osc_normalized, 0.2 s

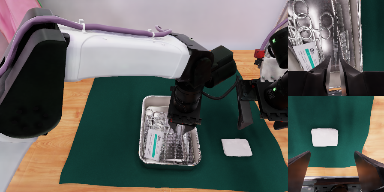R 223 -284 108, 39 0 -92, -1 -100 0, 84. L 241 -97 60, 29 -7 -95, -24 -97 0, 17. Camera -69 -10 494, 71 2 -70, 2 -100 -1

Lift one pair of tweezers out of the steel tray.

[0.000, 0.000, 0.000, 0.000, 0.000, 0.000, -0.97, 0.000, 0.000, 0.000, 0.000, 0.000, 0.000, 0.61]
